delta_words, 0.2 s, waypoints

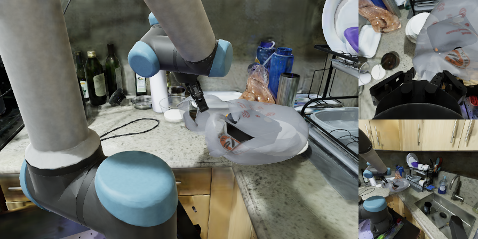R 65 326 764, 36 91 21, 22 13 -97, 15. Camera 511, 0 44 90, 100 0 0

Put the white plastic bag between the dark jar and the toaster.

R left 126 down 14 away 46 tipaway 1 ccw 23 close 14
